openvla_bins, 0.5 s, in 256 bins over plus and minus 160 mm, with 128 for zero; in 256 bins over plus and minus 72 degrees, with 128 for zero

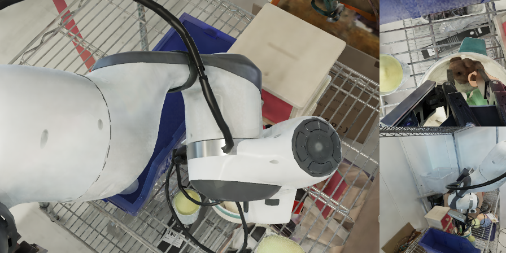R 73 80 942, -21 17 96, 72 -64 27, 35. Camera 917, 0 -47 -88

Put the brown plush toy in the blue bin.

121 133 137 127 129 128 103
